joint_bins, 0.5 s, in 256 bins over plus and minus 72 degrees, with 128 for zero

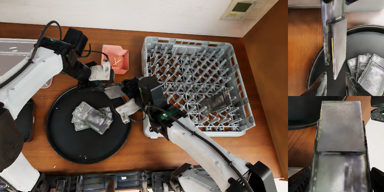R joints 29 77 42 -4 -1 -107, 333 -55 158, 67 41 -62, 37 54 75, 73. L joints -16 108 87 -59 31 71, 345 49 149, -2 -55 -83, -100 3 0, 25. Camera 48 -12 760, 39 -15 -91, -3 -99 15

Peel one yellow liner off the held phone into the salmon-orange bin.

128 128 128 128 128 128 146 128 128 128 128 128 128 69
